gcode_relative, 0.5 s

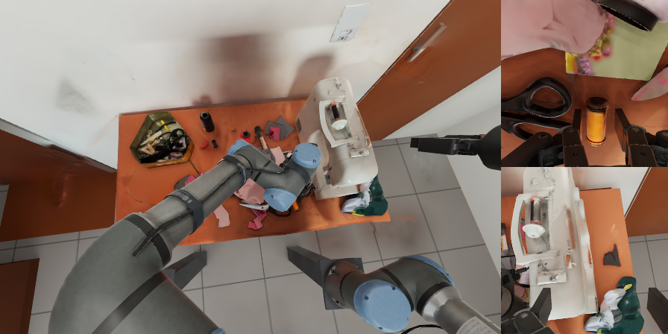R 376 -412 421, 46 0 -89, -1 -100 -1, 88. L 304 -198 20, -29 -8 -95, 27 -96 0, 34. Camera 223 1 806, 28 -4 -96, -5 -100 2

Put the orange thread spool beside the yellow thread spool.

T2 G91 G1 X-0.5 Y0.1 Z-2.3 A0.0 B0.0 C0.0 S0.0
